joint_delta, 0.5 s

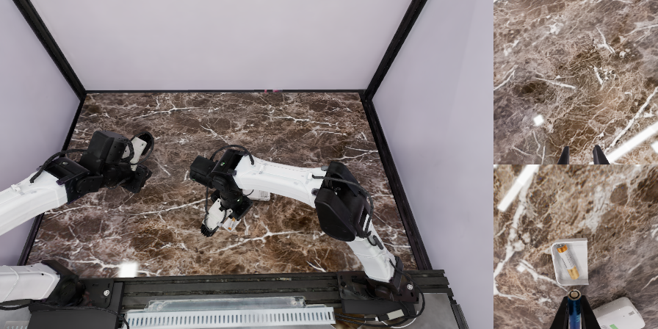R joints 66 130 108 -70 0 -76, 205 -18 56, -1 -2 -100, 68 74 -2, 9. L joints -31 75 50 -29 -1 0, 294 226 136, 50 -29 -81, -50 -87 0, 20. Camera -114 -30 838, 52 -3 -85, -3 -100 2

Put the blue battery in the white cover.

R520517509520498434491 L500500500500500500499
